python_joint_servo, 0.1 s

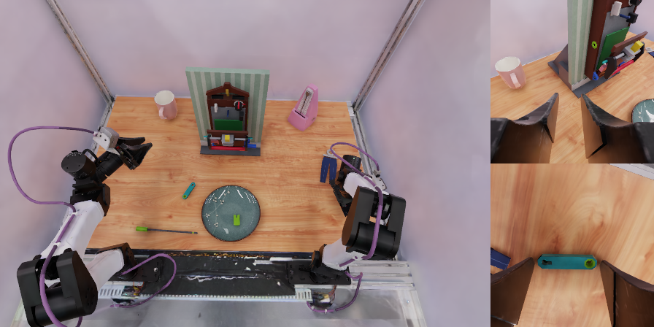R joints -17 90 43 -25 25 54, 253 -433 18, 13 -48 -87, -96 -27 0, 84. L joints 15 60 28 37 52 -3, 333 252 255, 80 -60 4, -60 -80 0, 29. Camera -120 -49 917, 50 -1 -86, 1 -100 2
right.servo_j([-0.291, 1.571, 0.746, -0.441, 0.428, 0.946])
right.gripper.move(0.084)
left.servo_j([0.256, 1.050, 0.492, 0.642, 0.903, -0.061])
left.gripper.move(0.029)

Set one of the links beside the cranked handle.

right.gripper.move(0.045)
